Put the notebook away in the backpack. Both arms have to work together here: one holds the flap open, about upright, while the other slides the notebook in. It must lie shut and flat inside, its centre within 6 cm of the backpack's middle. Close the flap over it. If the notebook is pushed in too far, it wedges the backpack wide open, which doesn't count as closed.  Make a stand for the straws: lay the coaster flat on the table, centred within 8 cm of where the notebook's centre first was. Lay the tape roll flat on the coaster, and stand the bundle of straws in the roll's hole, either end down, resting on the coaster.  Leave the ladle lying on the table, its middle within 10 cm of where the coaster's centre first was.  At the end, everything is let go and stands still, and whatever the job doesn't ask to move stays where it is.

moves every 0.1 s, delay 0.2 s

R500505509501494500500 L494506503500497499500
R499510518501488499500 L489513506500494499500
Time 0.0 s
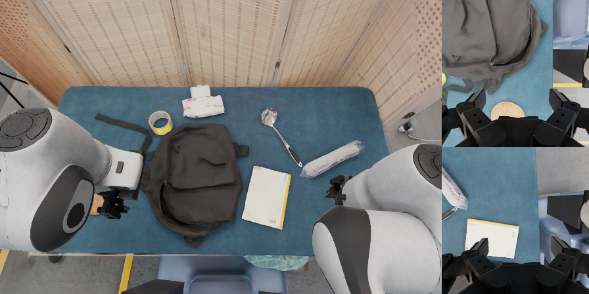C565 R563649271501600498493498400085e553562155 L440645285503600502493502400085e427562166

R499518532502478499493 L478525511501488498500
R498526542501470498493 L469537516501483497500
R499534554501463497490 L459551519501478496491
R499539562501458497494 L453559522500475496491
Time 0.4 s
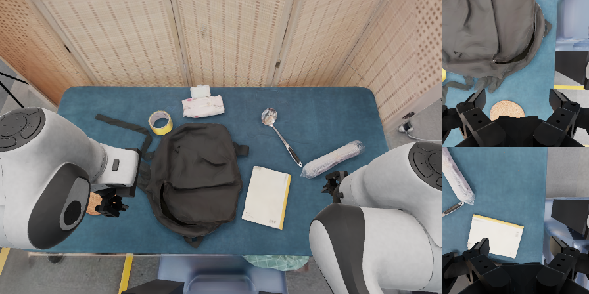C565 R562650276502600502505502400080e554560159 L437647287504600503499503400085e428561168

R499541567501456497491 L449564524500472495490
R500542570501454497494 L449566525500471495500
R500543571501454496491 L449567526500470494493
R501543572501454495494 L449568527500470494495
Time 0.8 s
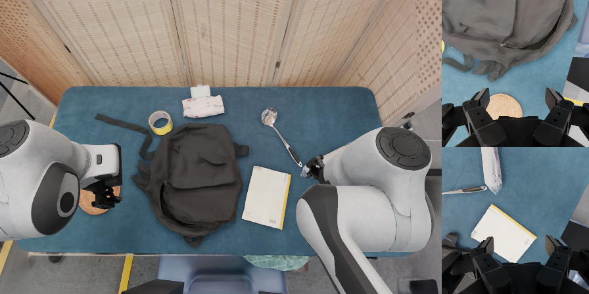C565 R561661294502600509549507413067e557555178 L421664294508599507527505404073e429557181

R500543572502454495491 L449568528500470495492
R499543573502453496494 L448567528500470495500
R498543573502454497491 L449563529499472496494
R498543573503454497495 L450560529499474496500
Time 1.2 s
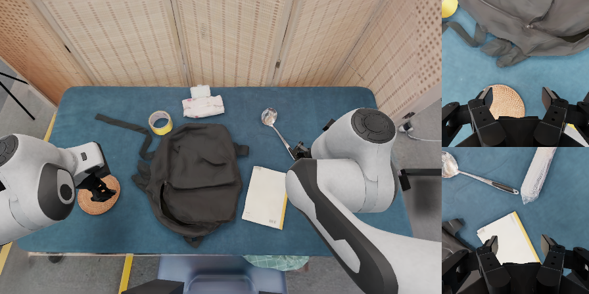C565 R560671313501599513583506445056e558555200 L407681301512598512555504416063e427554201

R498543574503454497491 L456552527499479498495
R498544574503454497494 L462546524499483498500
R497544573503455497489 L470537520499487499500
R497543572504456497494 L474531517500490499500
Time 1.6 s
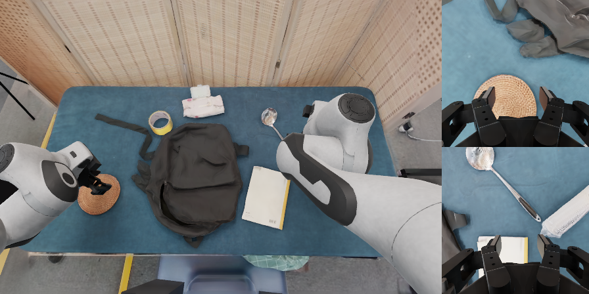C565 R559680330498599516598505483048e556559219 L395694307513598515573501431059e424556219

R499539565503461498491 L481521512500494500500
R499535558503466499500 L487514507
R499529549503473500495 L493508505
R499525541502477500500 L496505503
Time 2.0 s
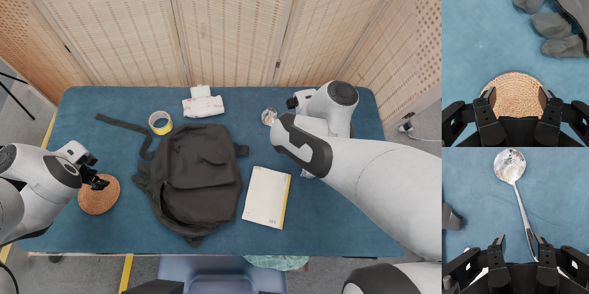C565 R558690347494598518597501526037e556568236 L389702310513598516579499439058e423559231

R498518528501485501500 L497504502
R498512518500491501500 L497504502
R498508510499495502500 L497504501
R498505506499497502500 L498504501
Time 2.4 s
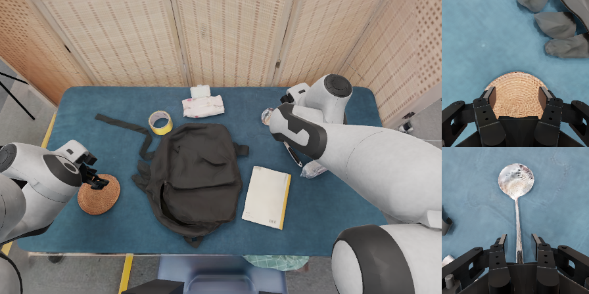C565 R558696357492598519589499545033e558575245 L388702311513598516580499440058e423560232

R498504503499498502500 L499503501
R499505502
R499505501
R500504501
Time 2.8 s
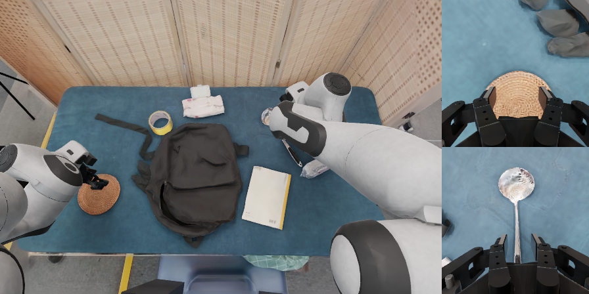C565 R558696359491598519588499548033e558576247 L388703311513598516580500440058e422560233

R500503501
hold
hold
hold
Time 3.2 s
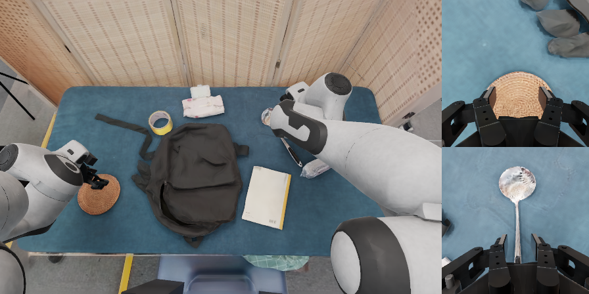C565 R558698359490598518588500548033e559577247 L388704312513598516580500440058e422560234

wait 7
R500508498 L504502503503500498500
R500517498 L507505506507500495500
R500533496 L510509510510501493500
R501546496500499499500 L511513512511501492500
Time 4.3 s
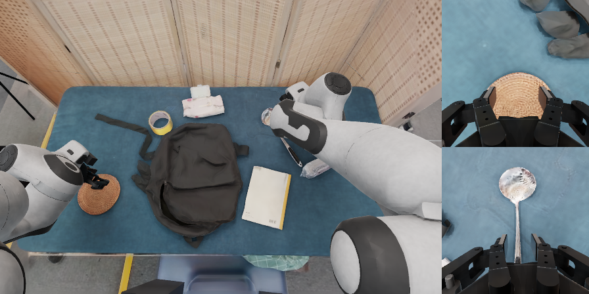C565 R558698359489598518588501548033e559578249 L389704312515597519580500440058e422561234

R501548498 L511516515512501491500
R501545500 L512518518513502490500
R501535502 L514521521515502488500
R501525504 L516522523516503486500
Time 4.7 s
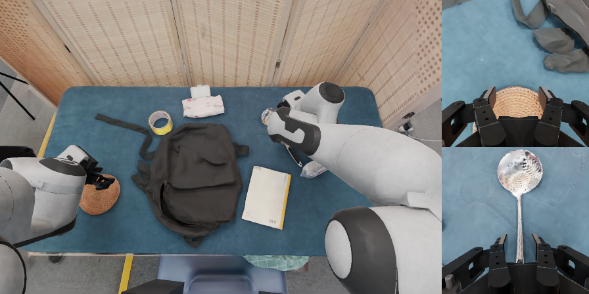C565 R558709358490598516587501549033e559581252 L392706315522593531580501440058e421562236

R501517505503500500500 L511524519513502489500
R501512507503500500500 L506525515509502492500
R501508507503499500500 L502524511505502495500
R501505507 L501522508503502497500
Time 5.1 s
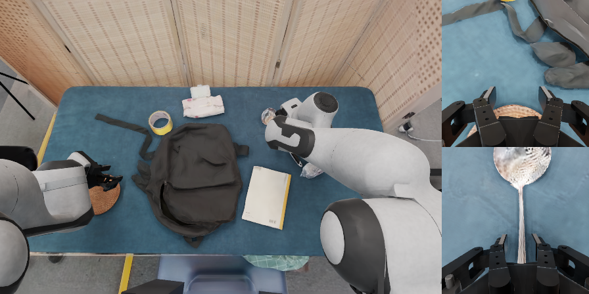C565 R558717357490598515587502549033e560585255 L397712319531585543580501440058e418565242

R500503507503500500484 L498515504502501497500
R500503506503500500484 L495509500501501498500
R500503506503500500469 L493504496
R500503504502500500478 L492501494502501498500
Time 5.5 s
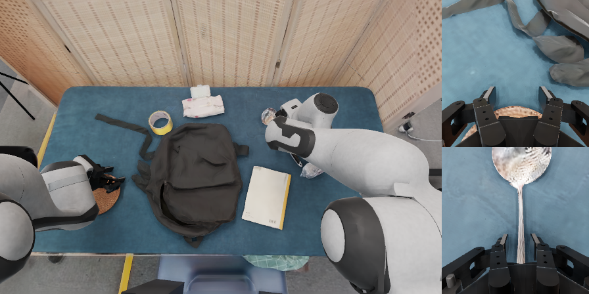C565 R558717357489598516587501549022e560586255 L396718319533583544579501439058e415569246

R500502503501500500486 L491500491502501497500
R500502502500500500489 L491500487501501497500
R500495501500500500489 L488500481501502497500
R500487501500500500489 L487500476500502498500
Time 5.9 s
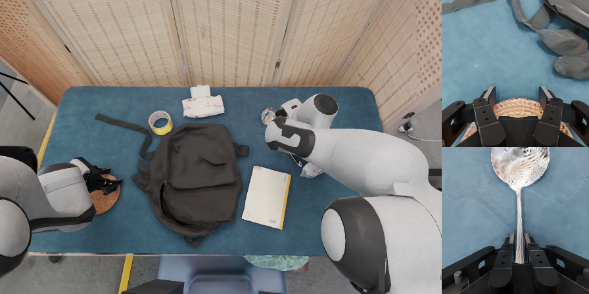C565 R558717358489598518587501549011e560586256 L393718317533583546580501440058e413569246

R500472500 L484500470500502498500
R500457500 L483500466
R500447497 L483501464499503499500
R500440493 L484501463499503499500
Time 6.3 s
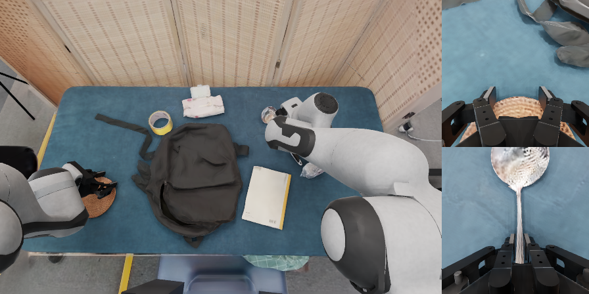C565 R558716360489598519587500549011e560586255 L388718314533582547580502441058e411569245

R500500500500500500490 L500500500500500500500
R500500500 L500500500
R500511497 L503500503
R501506498 L503500503
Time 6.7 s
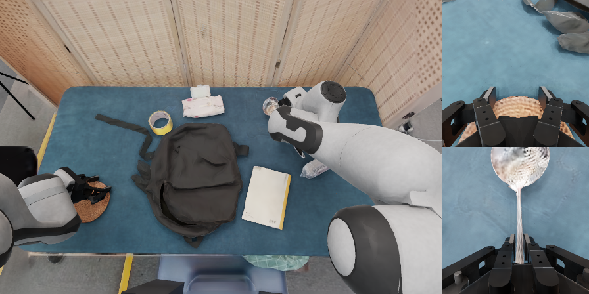C565 R558707362489597521587500549011e560582252 L384718310533582547581502441058e410568243

R501497500 L502500503
R501493501 L502500503
R501492501 L502500503
R501493499 L502500502
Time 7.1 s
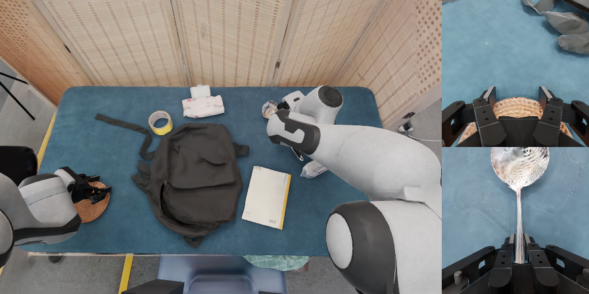C565 R558710361488597520587500549011e561584254 L385718311533582547581502441058e410568244

R501494498 L502500502
R501495497
R501496496
R500496496
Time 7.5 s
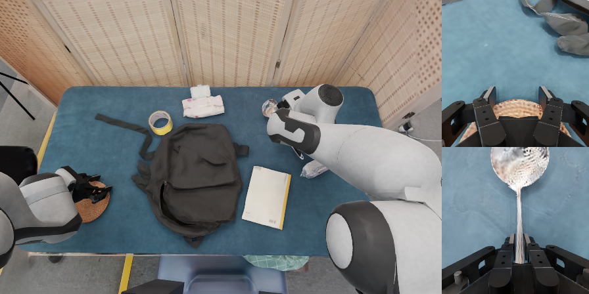C565 R558709362489597521587499550011e561584253 L385717311533582547580502441058e410568244

R500497496 L498501499
R499498496 L498501499
R499499496
R500500496
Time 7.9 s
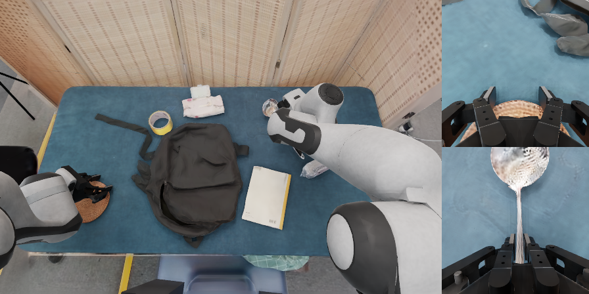C565 R558708362489597521587499549011e561583253 L385717311533582547580502441058e410568244

R500501497
R500501497
R500501498
hold
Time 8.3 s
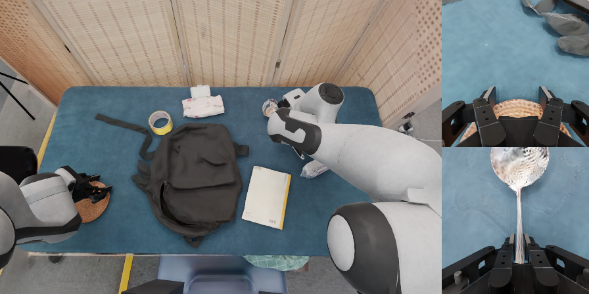C565 R558708362489597520587500549011e561583253 L385717311533582547581502441058e410568244

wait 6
R500493499 L497500497
R500485497 L494500494499499499500
R501476494499500499490 L491500491
R501469491 L490500488
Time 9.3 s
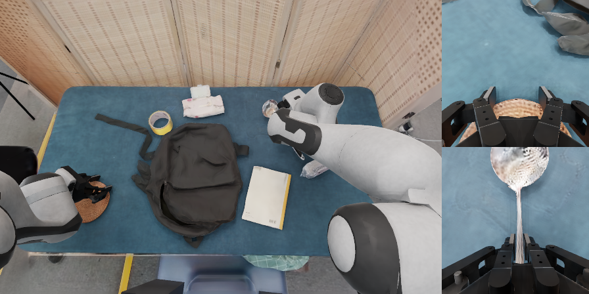C565 R558707361489597520587500549011e561582252 L385718311533582547581502441058e410568244

R501469490 L489500484
R501472490498500499490 L488500480
R501482491 L488500477
R501492493 L489500475
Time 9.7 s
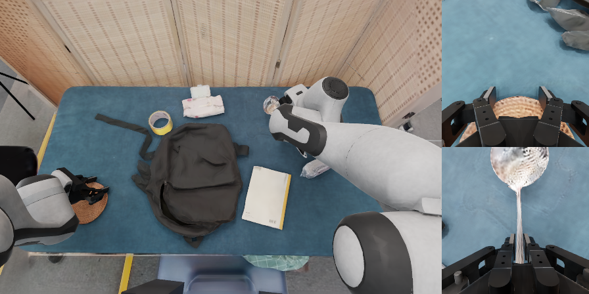C565 R558698360490597520587499549011e560578248 L381718309531582547582502443058e409568244

R501499495 L491500474
R501503496 L492500472
R502503498 L492499471500502498500
R502501499 L492499470500503499500
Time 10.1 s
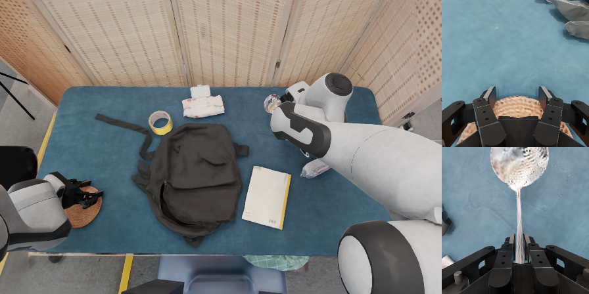C565 R558696359490598519587499549011e560576246 L377718305531582547583501444058e408568243

L492500469500503499500
L493499469500503499500
R499499502 L494499469500503499500
R498499502 L494499468500503499500
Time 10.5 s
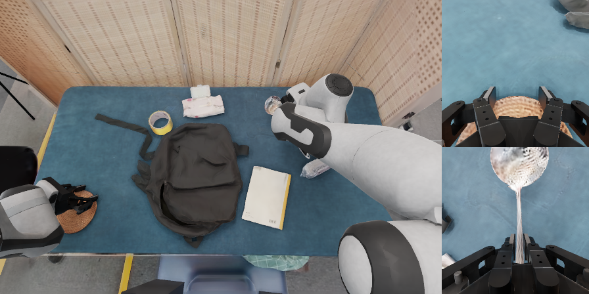C565 R559696358490598518587499549011e560576246 L373718301531582547583500445058e407568241

R498499502 L494499468501503499500
R499499502 L494499468501504499500
R499499502 L494498469501504499500
R500499502 L495498469501504499500
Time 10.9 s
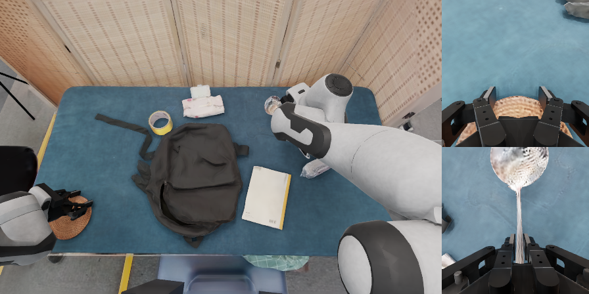C565 R558696358490598518587499549011e560576246 L369718295531583547583500445058e405568240

L495498470501504499500
L496498471501503499500
L496498471501503499500
L496498472501503499500
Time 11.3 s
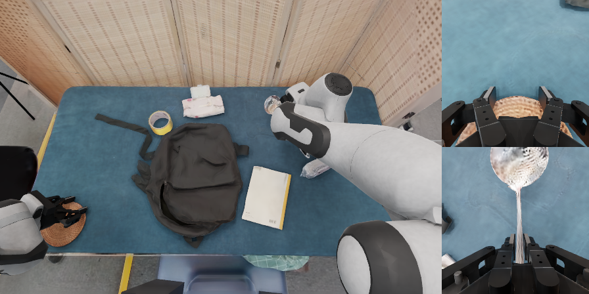C565 R558696358491598518587499549011e560576246 L365718290531583547583500445058e403568238

L496498471501504499500
L496498472501504499500
L496498472501503499500
L496498473502503499500
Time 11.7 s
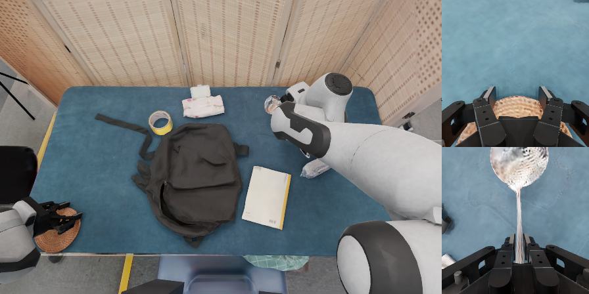C565 R558696358491598518587499549011e560576246 L362718285531583547583500445058e402568237

L497497475502503498500
L497497476502504498500
L498497478502504498500
L498497480502503499500
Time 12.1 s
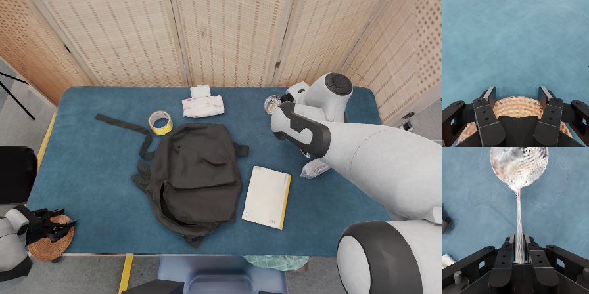C565 R558696358491598518587499549011e560576246 L358718278531583546583500445058e400567235

L501498485502503498500
L504498489502503498500
L507492493500504499500
L509486496499504501500
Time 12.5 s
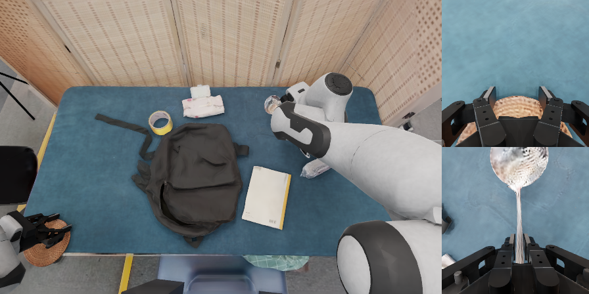C565 R558696358491598518587499549011e560576246 L356718275531583546584500445058e399567234

L507480494492503506500
L505474493485502510500
L505469492480501514500
L507466492479501516500
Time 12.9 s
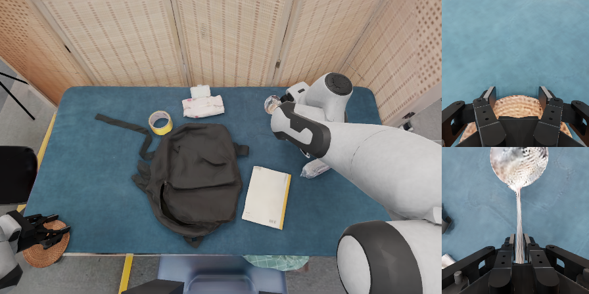C565 R558696358491598518587499549011e560576246 L355717274529586541582499443058e401566233

L509468491481500515500
L509471489483500514500
L508475488485500513500
L507478487486500512500
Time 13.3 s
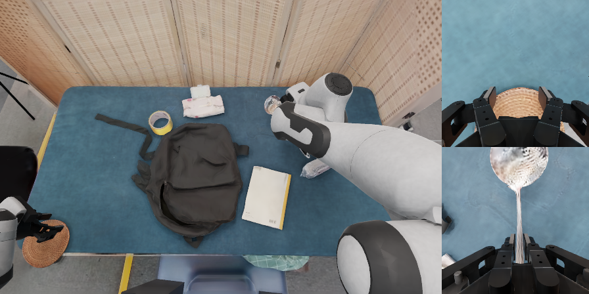C565 R558696358491598518587499549011e560576246 L354709274514597517581498442058e410561227

L507481488489499510500
L508483490490499509500
L508488491495500506500
L509493493498500503500
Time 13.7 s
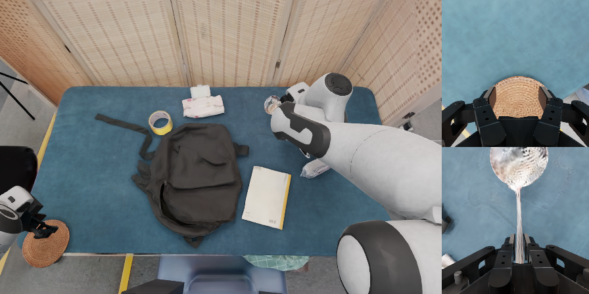C565 R558696358491598518587499549011e560576246 L353704272504600503581499442058e414558222

L510496492
L509498492
L509498492
L509497493
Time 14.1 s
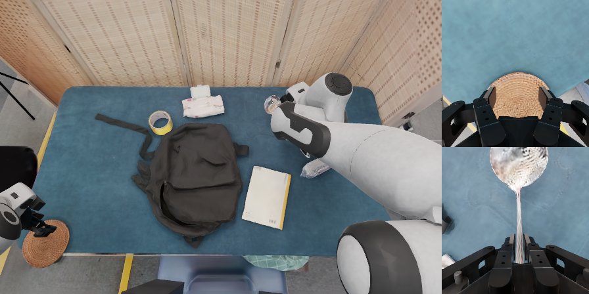C565 R558696358491598518587499549011e560576246 L353702272500600500582500443058e415557219

L508497495
L505497497
L502498499
hold
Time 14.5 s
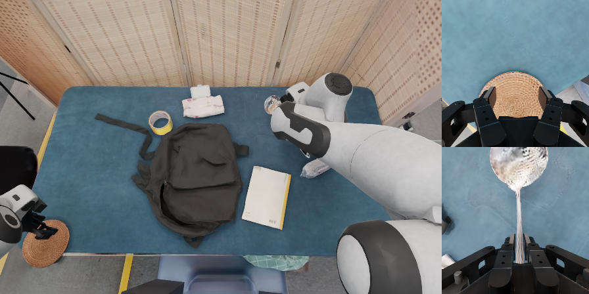C565 R558696358491598518587499549011e560576246 L355702270500600500582499442058e416557217

hold
L498501500
L498502500
L498502500
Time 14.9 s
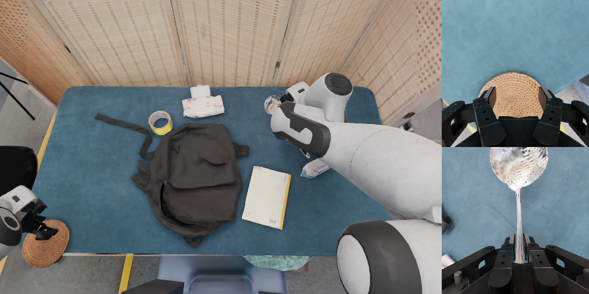C565 R558696358491598518587499549011e560576246 L355701270500600500582500442058e416556216

L498502500
L498502500
L498502500
L498502500
L498502500
R492496503 L493497506499497500500
R483492506500499500490 L488492512499495500500
R466484511500498500490 L477482524499490500500
R452477515499497500490 L470475533499486500500
R436471516499495500490 L461467544498481498507
R425467516499494499490 L457462553498478498507
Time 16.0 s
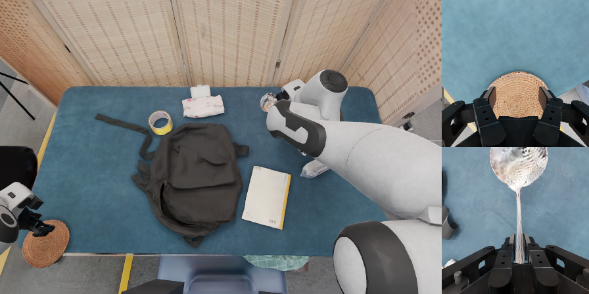C565 R553694360490598519587499550011e558576246 L352699273498600501585502447058e416557217

R418470504499493499490 L454460559498476497509
R416476492499493499490 L453460563498476497500
R418486473498492499490 L455463561498477497507
R423492459498491498490 L457466559498478497500
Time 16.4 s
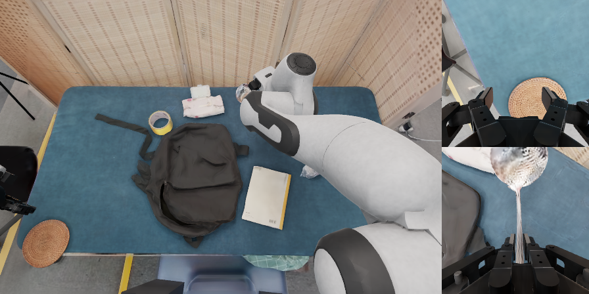C565 R528685364488598519583500555011e552576246 L338687286497600502595503467067e414558222

R428495448499491498490 L464471552498480496506
R431496441499491498490 L469475545498483496500
R432495438500491498490 L476481536498487496500
R432495438501491498490 L481485527498490496500
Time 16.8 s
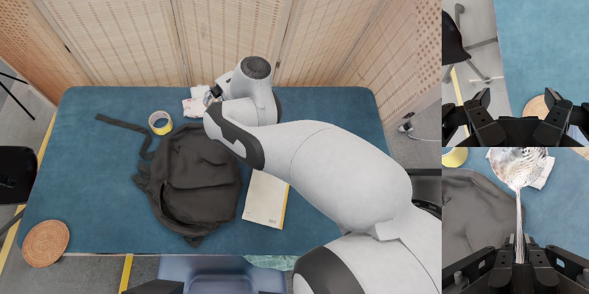C565 R498683354486598515577502564011e543574243 L324675302497600501600503491075e410563233

R432495439502491498490 L488490517499493496500
R432495440502491498490 L494493510499496496500
R432496442502491498490 L499495506499498496500
R432496443502491499490 L502495504500499496500
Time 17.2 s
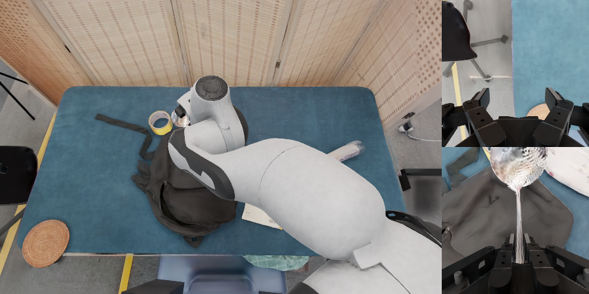C565 R476683339485598513571502570011e538572238 L319673308497600500600503498075e408566238

R432497445502491499490 L503495504500499496500
R432498446502491499490 L504495503500499496500
R432501450502491499490 L502495503
R429505453502492499490 L501497502
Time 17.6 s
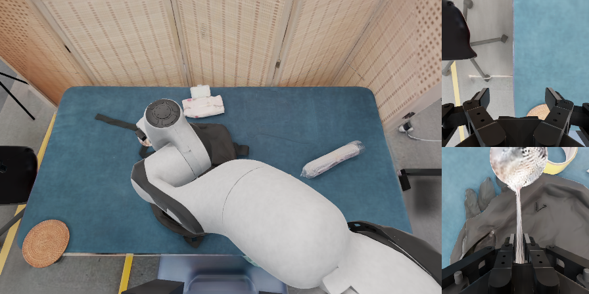C565 R449683320484598512563501578011e530571234 L319672308498600499600502500075e408567239

R427513460501492499490
R424519465501493500490
R426527472500494499490
R427531477500494499490
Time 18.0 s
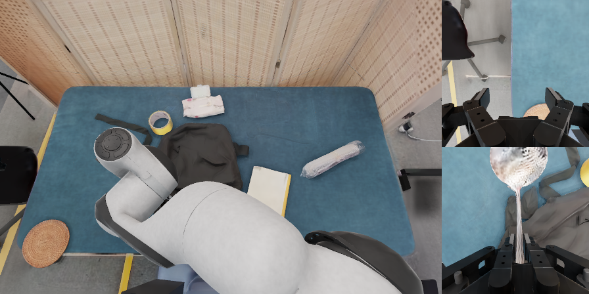C565 R429683305483598511557500582011e523573232 L319671309500600499600500501075e407567240

R429535481500495499490
R429537483500495499490
R446543490501497499490
R461549497
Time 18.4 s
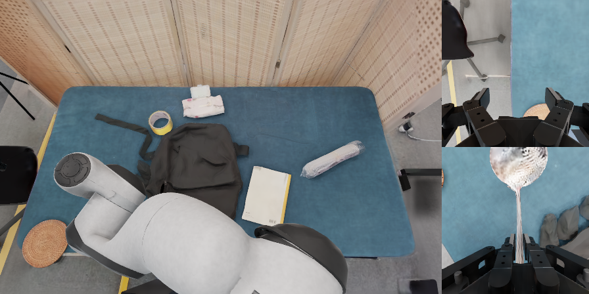C565 R407692295482598510552501586011e512583234 L319672309500600499600500501075e407567240

R480549505
R491545510
R495533511
R496523510
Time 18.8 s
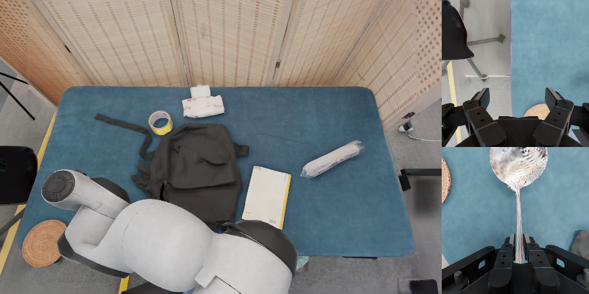C565 R396706290483598509550501587011e503594237 L319672309500600499600500500075e407567240

R496515507
R495511506
R495506505
R496503504
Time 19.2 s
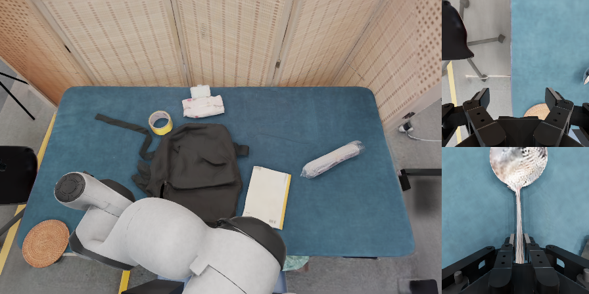C565 R396715291483598508550501586011e500600239 L319672309500600499600500500075e407567240

R496500504
R497499504
R497499504
R498499504
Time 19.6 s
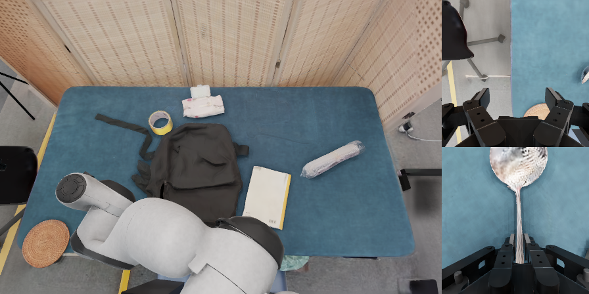C565 R396716291483598508550501586011e500601239 L319672309500600499600500500075e407567240

R498500503
R499500502
hold
hold
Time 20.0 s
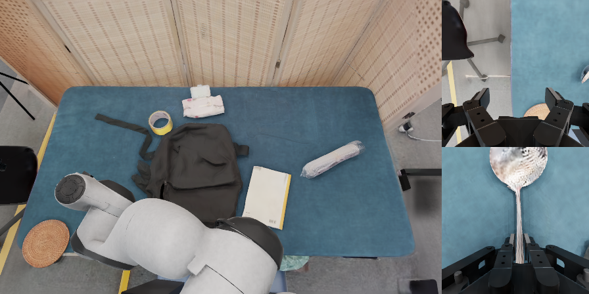C565 R395715292483598510550500587011e500601239 L319672309500600499600500500075e407567240

hold
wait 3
R500500500499499500523
R500500500499499500523
R500500500499499500523
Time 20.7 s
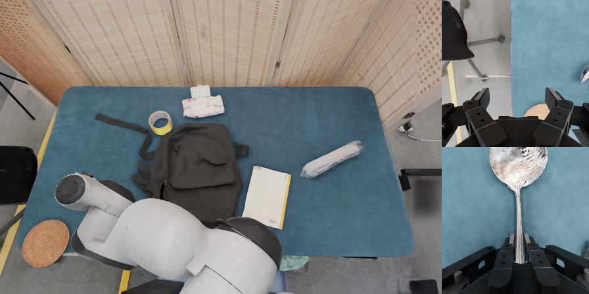C565 R395715293483598511550499587011e499601239 L319672309500600499600500500075e407567240

R501500499499499500515
R501493499499499499506 L511501500500499499500
R501484499 L522502501500498498500
R506468500 L543502501499496496500
